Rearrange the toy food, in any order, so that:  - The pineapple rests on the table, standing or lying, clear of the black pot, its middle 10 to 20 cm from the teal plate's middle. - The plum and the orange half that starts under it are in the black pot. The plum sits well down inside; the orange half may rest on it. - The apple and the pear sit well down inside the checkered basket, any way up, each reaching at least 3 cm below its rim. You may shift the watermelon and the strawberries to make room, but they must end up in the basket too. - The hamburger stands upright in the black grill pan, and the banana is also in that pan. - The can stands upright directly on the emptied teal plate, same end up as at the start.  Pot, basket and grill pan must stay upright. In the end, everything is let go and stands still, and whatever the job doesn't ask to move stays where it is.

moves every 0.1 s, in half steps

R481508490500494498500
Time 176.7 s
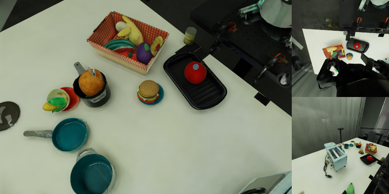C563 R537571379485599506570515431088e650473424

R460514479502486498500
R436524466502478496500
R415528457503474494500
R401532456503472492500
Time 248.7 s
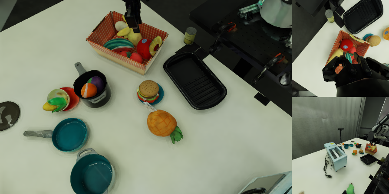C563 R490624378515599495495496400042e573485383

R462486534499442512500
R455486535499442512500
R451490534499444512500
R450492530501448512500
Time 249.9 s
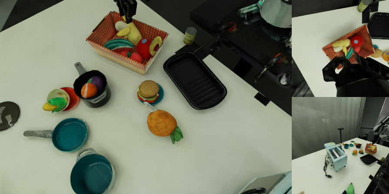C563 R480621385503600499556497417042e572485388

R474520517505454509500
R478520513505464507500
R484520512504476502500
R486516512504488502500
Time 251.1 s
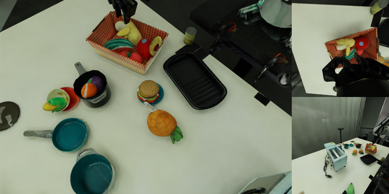C563 R477624387500600502571501429042e570487389

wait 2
R504498500
R504498500
R504498500
R504498500
R504498500
R504498500
R504498500
R504502499
R504504499
R505526495500496500500
R505548491500490500500
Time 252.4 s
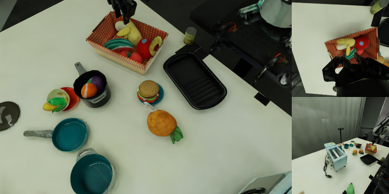C563 R477625387501600502571501430042e569488389

R505564491500492500500
R499570494500494502500
R494564497
R490552499497498506500
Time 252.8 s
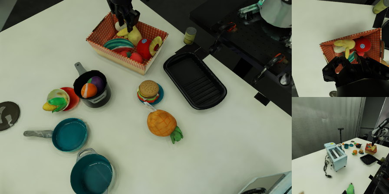C563 R479633386502600503573500432042e566491388

R486540498497498506500
R484532496495500505500
R485526494495500505500
R485526494495500505500
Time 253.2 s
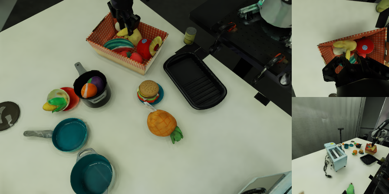C563 R479638387502600503574500432042e564493388

R485526494497500506500
R487526494497500506500
R487522494497500506500
R489518495
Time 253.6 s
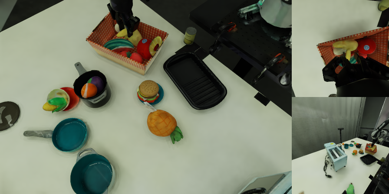C563 R478639387502600503574501432042e563494388

R491514495
R491514495
R491512493
R491512493
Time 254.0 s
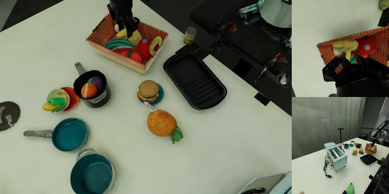C563 R478640386501600502574501432042e562495388

R493510495498500504460
R494506497498500502460
R498504500498500500461
R502502500498500498472
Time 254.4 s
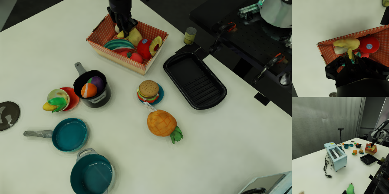C563 R477641386499600501574501432017e562496388

R504502499500500498481
R504500499500500498486
R504500499500500498487
R504500499500500498487
R504500499500500498487
R504500499
R504500499
R504500499
R504500499
hold
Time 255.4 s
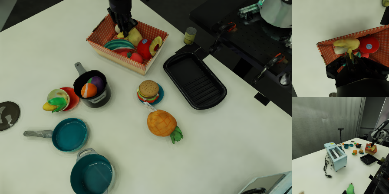C563 R477641386500600501574501432014e561496388

hold
hold
hold
hold
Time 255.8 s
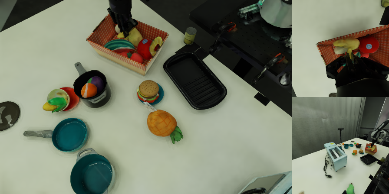C563 R477641386500600501574500432014e562496388

hold
R502468500
R502436500
R500394502
R498354504
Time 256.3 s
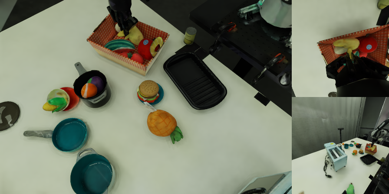C563 R477636385502600500574498433014e564493388

R499340506497514506490
R505342507495528507490
R522366503489540509490
R540390499485548508490
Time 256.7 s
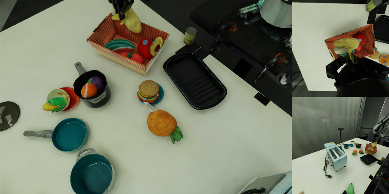C563 R476617384500600496566497425014e573484391

R560416489483554506490
R573432483481558504490
R586448476481556504490
R592458471481556506490
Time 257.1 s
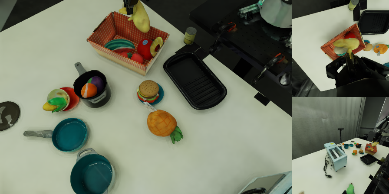C563 R485610380499599487545489411014e582477393

R596472469481552506490
R598480470483550506490
R598490470485546506490
R596494469485544506490
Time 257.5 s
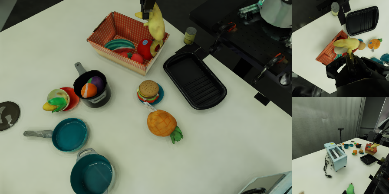C563 R498611374497598479524480405014e590473395

R594500469485542506490
R592502471487540504490
R590508475487540504490
R586512476488542503490
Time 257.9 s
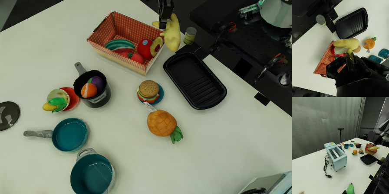C563 R512615367495596471506471404014e596470395

R581520478486544502490
R579526481486544502490
R570536488484544500490
R565546496484544498490
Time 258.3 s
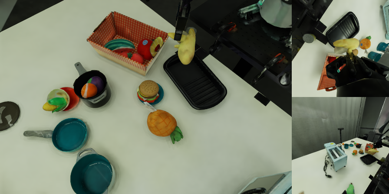C563 R524620360491592461483460410014e597470393

R550560504484546496490
R537576511485546492490
R522584515487542490490
R510586515487536488490
